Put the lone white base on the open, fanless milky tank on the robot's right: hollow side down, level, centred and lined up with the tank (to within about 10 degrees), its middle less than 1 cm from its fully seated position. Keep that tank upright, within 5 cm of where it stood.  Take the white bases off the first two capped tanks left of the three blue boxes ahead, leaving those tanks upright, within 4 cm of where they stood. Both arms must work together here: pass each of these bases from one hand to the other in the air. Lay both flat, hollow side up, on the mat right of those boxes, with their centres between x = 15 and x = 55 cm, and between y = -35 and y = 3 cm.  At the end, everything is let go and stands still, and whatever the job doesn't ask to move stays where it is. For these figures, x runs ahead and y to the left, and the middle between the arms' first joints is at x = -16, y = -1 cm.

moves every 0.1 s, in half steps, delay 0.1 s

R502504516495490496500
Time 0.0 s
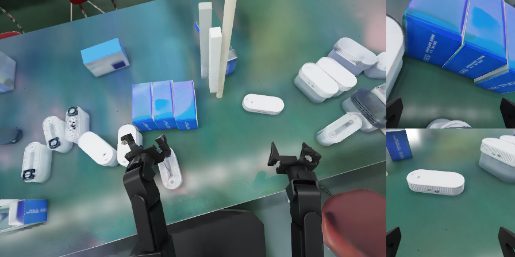C571 R573663292504535594600499496099e579661173 L455664297501562579589463528099e461664187

R500506536491482495500 L494500499
R514506567486470488500 L494500499
R512510587479458483500
R522514597477456477500
R523518598475456481500
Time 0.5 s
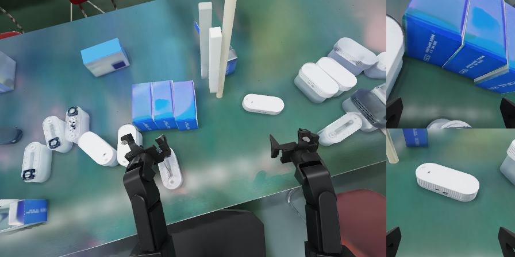C571 R573664305485547587597490522099e593656188 L455664297501562579589463528099e461664187

R522524597473456481500
R527528598471458479500
R527526593473460481500
R527526590474460482500
R527526570476470486500
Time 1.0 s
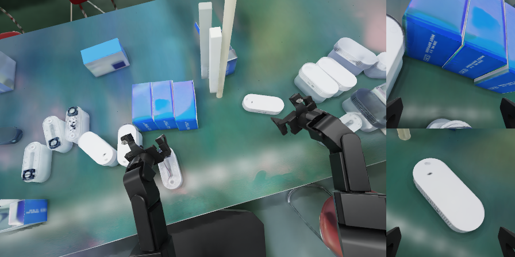C571 R575667328461567563575483564099e608637221 L455664297501562579589463528099e461664187

R530526552477484487500
R517522522485494494500
R504522502490500497500
R489512496
R485506497
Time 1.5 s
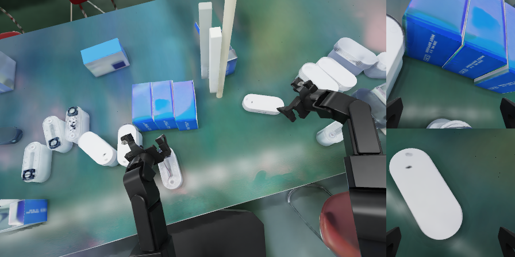C571 R581669338460575552567485573099e609621239 L455664297501562579589463528099e461664187

R488506497
R486504498
R488506497
R489504499
R493504498
R499504498
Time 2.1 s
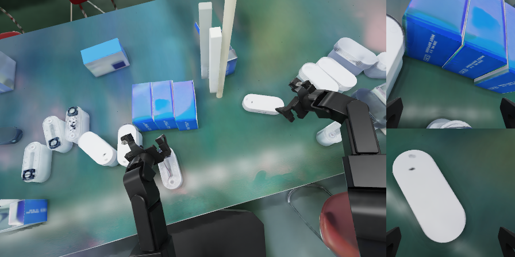C571 R580670338460575552566485573099e608621239 L455664297501562579589463528099e461664187

hold
hold
hold
hold
R496508501
R493516501
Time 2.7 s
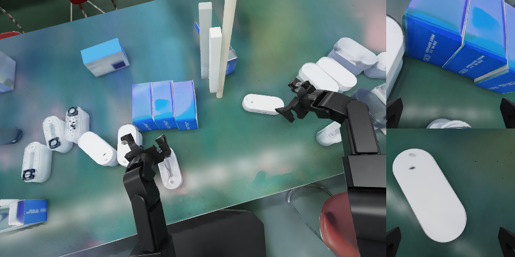C571 R580670337460576551566485574099e608621239 L455664297501562579589463528099e461664187

R487530503
R485540504
R488542504
R490532510
R494526512
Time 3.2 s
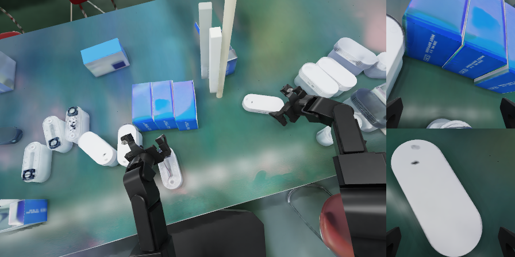C571 R576680337459576550565486574099e605622241 L455664297501562579589463528099e461664187

R495512519
R497506520
R499506516
R501508512
R501504512
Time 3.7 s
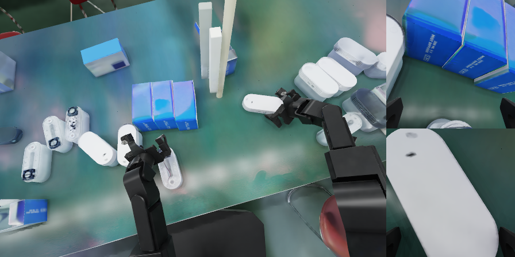C571 R574687338459576550565487574099e601620246 L455664297501562579589463528099e461664187

R501498512
R500496510
R501496507
R501496507
R501494507
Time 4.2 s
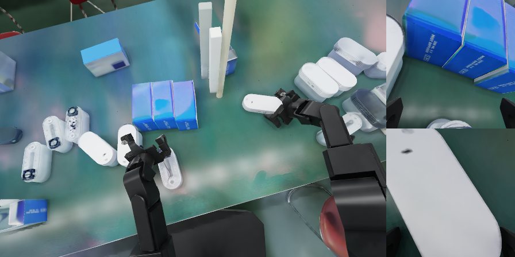C571 R575688339459576550566486574099e600619247 L455664297501562579589463528099e461664187

R499494506
R499494506
R498494507
R499494506
R498496504
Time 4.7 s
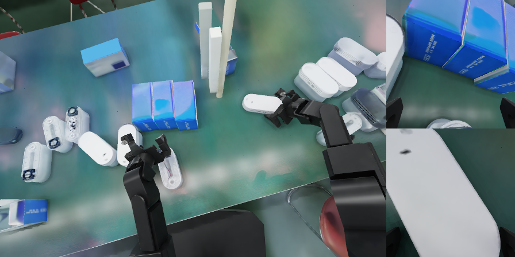C571 R575688339459576551566486574099e600619247 L455664297501562579589463528099e461664187

R498496504
R500496503
R501496502
R502496503
R502496503
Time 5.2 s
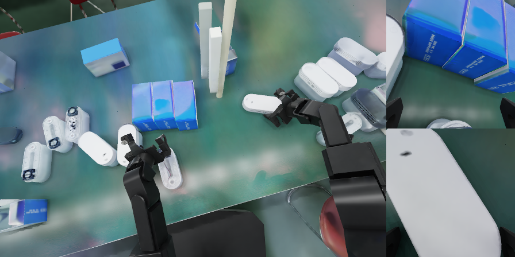C571 R574688339459576550566486574099e599618248 L455664297501562579589463528099e461664187

R504496502
hold
hold
hold
R503500500500500500460
R503498500500500500460
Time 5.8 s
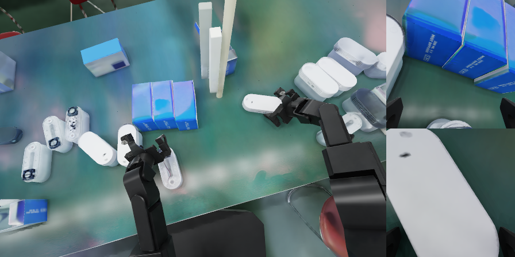C571 R574687340459576551566486574092e599618248 L455664297501562579589463528099e461664187

R503500500500500500460
R502500499500500500460
R504502499500500500460
R502500499500500500460
hold
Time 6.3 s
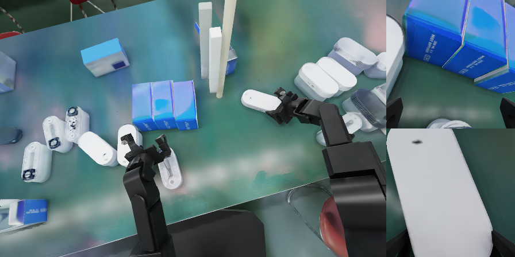C571 R574687340459576551566486574073e599618248 L455664297501562579589463528099e461664187

hold
hold
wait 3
R500494497 L499492496
R500486497 L499482493
R505470481508512507490 L500456490504500502500e468500502
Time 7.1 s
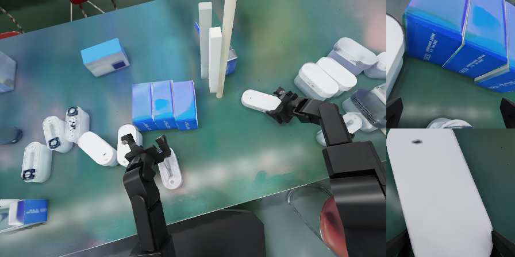C571 R574686340460577550565485574073e600620245 L455664296501563578589463528099e460664187

R520458464513526510490 L499432488509500505500e458500505
R536446439523540513490 L485424494511508517500
R534424433529550518490 L471434495507508519500
R526408432532554518490 L439460497494514525500
R530408431529558515490 L416476499483520531500
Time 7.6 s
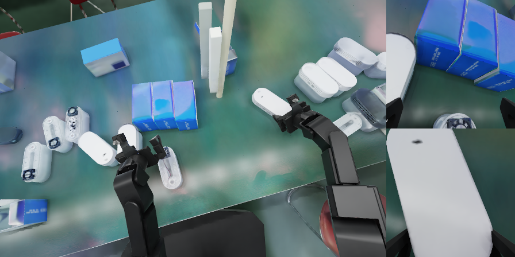C571 R582679329475568569588486545073e604640221 L451654293499563578593472524099e450663188

R521426446519556511490 L397498504480518533500e358466519
R505444464506556508490 L393520502476516531500e364458507
R506456472499558508490 L422538500478514524500
R516458475498558507490 L446536502487506515500
R525470473492560503490 L480524500492502503500
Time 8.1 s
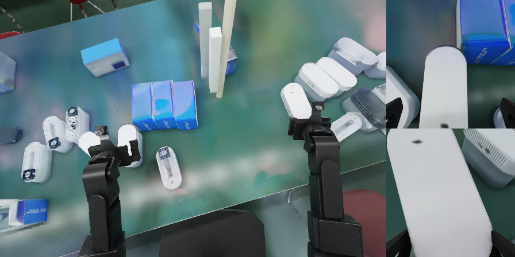C571 R592666317516564575599489488073e592653205 L430655293493574567599499511099e423656191

R522474476491560505490 L492514499
R519472485494560505490 L493506498e479490499
R522464493496560505490 L493504498e474488500
R524484502496556505490 L493506498
R523506507496554505490 L500508497
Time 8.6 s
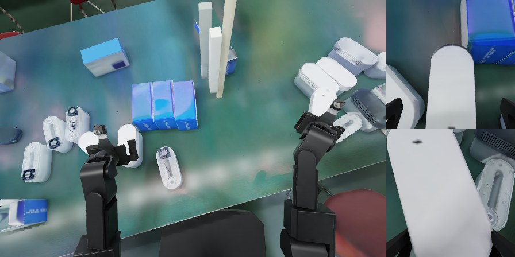C571 R602659309553569550576487436073e577655214 L428656293493575566599499512099e420654191

R516518511494542505490 L500508497
R509518515496528505490 L500506497
R505512509497514502490
R498508504 Le483492501
R495500504 Le484492502
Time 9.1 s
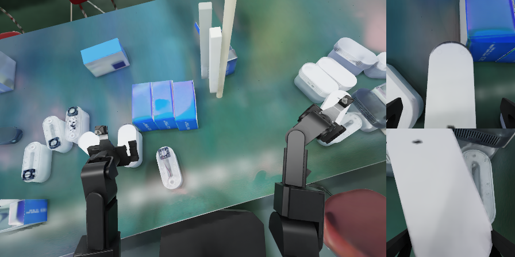C571 R607661310563571532555487418073e570651224 L429657293494575565599499511099e419654191

R495498504
R495498504
R495498504
R495498504
R497498502
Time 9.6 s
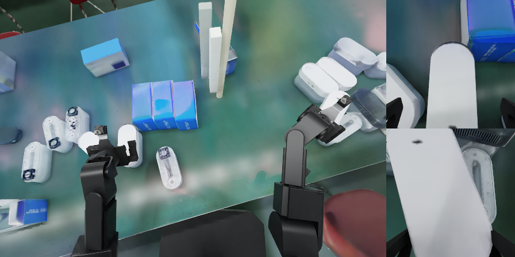C571 R606661310563571531555487418073e570651224 L428657293493575565599500511099e417653191

hold
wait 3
R512506496500508500490
R524512492498516501490
R537520489494526505490
R547526486492534506490
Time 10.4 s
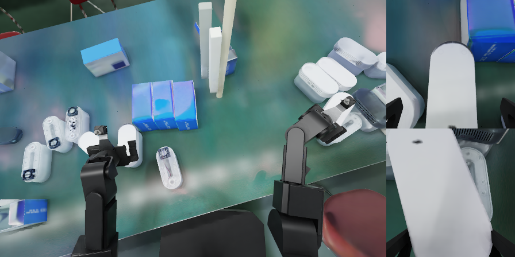C571 R610662309565571525548487413073e569650226 L428657293493575565599499511099e417653191

R550530486492534506490
R549532482492532506490
R540532479496524505490
R532526480500518503490
R524522482500510503490
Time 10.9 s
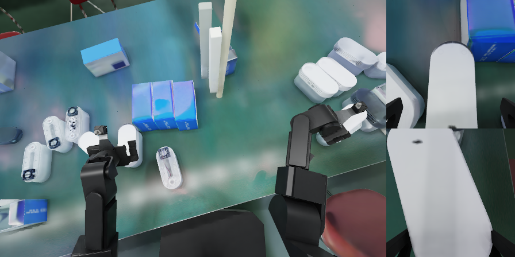C571 R618669306566575506524487404073e570646233 L428657293493575565599499511099e417653191

R518516491
R518506494
R517504492
R517502492
R517500492
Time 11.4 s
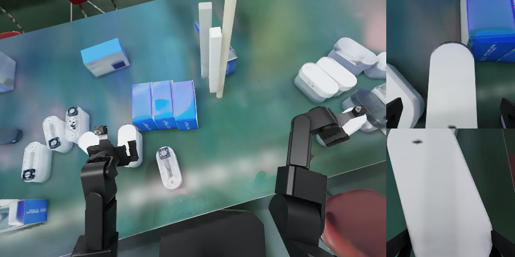C571 R618671305565576505522487403073e570646233 L428657293493575565599499511099e417653191

R517500492
R518500494
R514502495
R506502495
hold
hold
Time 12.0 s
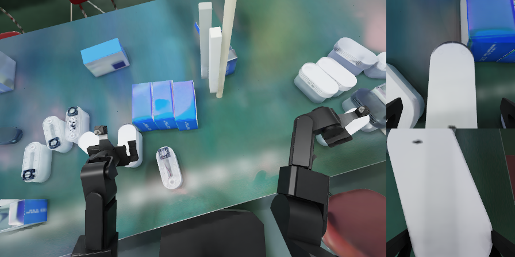C571 R620671304565576504522487403073e571645233 L428657293493575565599499511099e417653191

R502504499
R500508500
R500510500
R499512498
R499512498
R499512498
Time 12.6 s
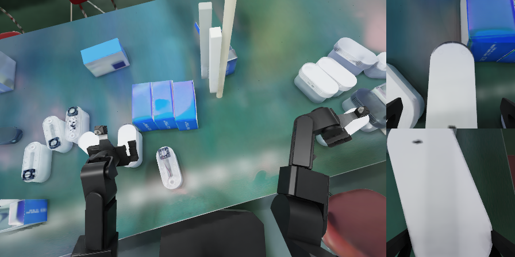C571 R620672304565576505522488403073e571645233 L428657293493575565599499511099e417653191

R499508498
R498506497
R499504498
hold
R499504498
R498504497
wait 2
R498500501500502500514 L499506508497502500500
R498502501500502500510 L499512518494502499500
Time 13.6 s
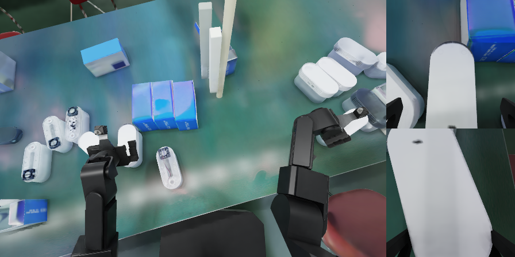C571 R621673304565576504521487403073e571645233 L429657293494576565599499511099e417653192

R497502500500500500509 L494522535491500502493
L495522549492500499493
R497498502 L494526551489500499494
R497498502 L491530547489500499500e488484550
L494532538493500501500e487484538
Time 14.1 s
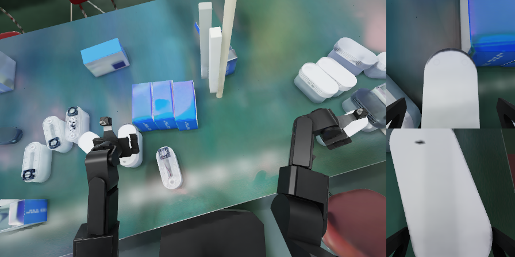C571 R621673304565576504521487403081e571645233 L429663300495580559600499510091e417652199

Re513500497 L489530529
Re514498499 L495530516
R505494504 L498526514
R509500495 L501522512
R506500498 L505520509
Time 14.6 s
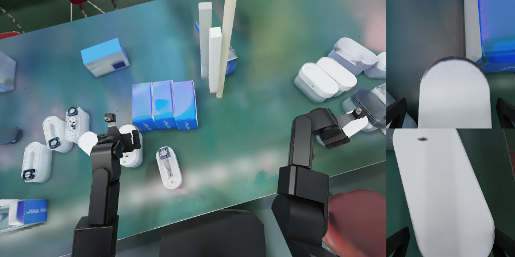C571 R620673304565576504521488403081e572645233 L427670305494582557599500510091e415650202

L505516506
L506512505
L506508505
L508506504
L508504504
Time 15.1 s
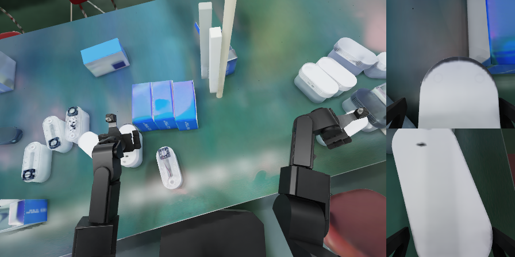C571 R621673304565576504520488403081e572645233 L426672305494582557599501510091e415650202

L508504504
L509502505
L509502505
L511502504
L508500504
L505498504
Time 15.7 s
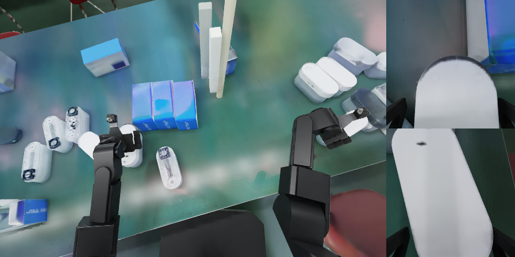C571 R621673304565576504520488403081e572645233 L427673305494582557599500510091e416651202

L501496504
hold
hold
hold
hold
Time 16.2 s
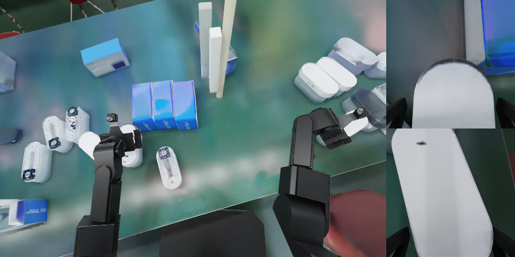C571 R621673304565576504520488403081e572645233 L427673306495582557600500510091e416651203

R500500500500500500519 L499502498499500498460
R502500499500500500519 L500502500499500498460
R500500500500500500510 L497500500500500500460
L497500500500500500460
L497500500500498500460
